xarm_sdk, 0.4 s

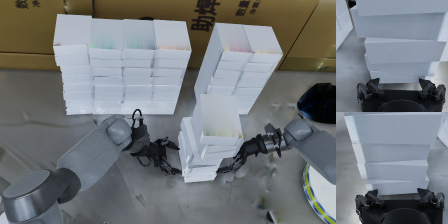R 513 -161 18, 0 82 -58, 100 0 0, 89. L 513 -49 19, 0 -82 -58, -100 0 0, 89. Camera -4 202 1010, 58 -19 -79, -11 -98 15
right.set_servo_cartesian([512.7, -160.9, 17.7, -179.6, -54.8, 89.6])
right.set_gripper_position(850)
left.set_servo_cartesian([512.6, -49.1, 19.3, -179.8, -54.6, -90.0])
left.set_gripper_position(850)

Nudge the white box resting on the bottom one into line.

right.set_servo_cartesian([512.7, -147.2, 25.2, -180.4, -56.4, 90.8])
left.set_servo_cartesian([509.5, -75.1, 32.0, -179.0, -56.9, -91.9])
